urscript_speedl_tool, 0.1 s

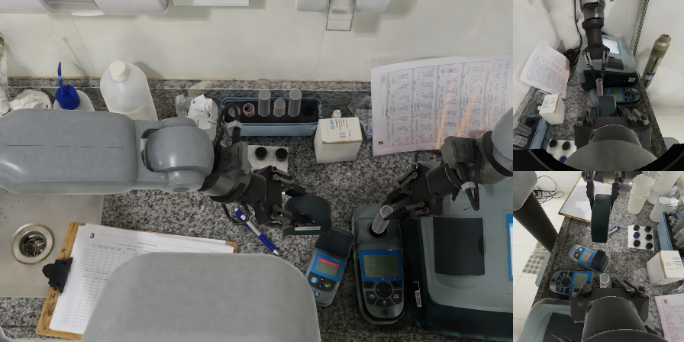R 231 1047 380, -50 87 -6, -12 0 99, 24. L 87 984 358, 71 71 0, 0 -1 -100, 41. Camera 1183, 0 92 40, 100 0 0

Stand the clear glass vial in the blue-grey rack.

speedl(in_tool([0.030, 0.006, -0.045, 0.00, 0.00, 0.00]), a=5) # right
rq_move(211) # right
speedl(in_tool([0.000, 0.000, 0.000, 0.00, 0.00, 0.00]), a=5) # left
rq_move(163) # left
